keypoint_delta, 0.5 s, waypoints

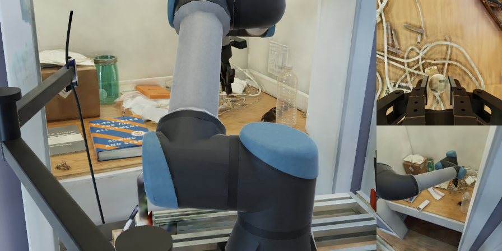R 132 420 1471, 19 98 7, 36 -1 -93, 23. Camera 501, 0 36 93, 100 0 0

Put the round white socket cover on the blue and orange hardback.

R334472395508500481491501524
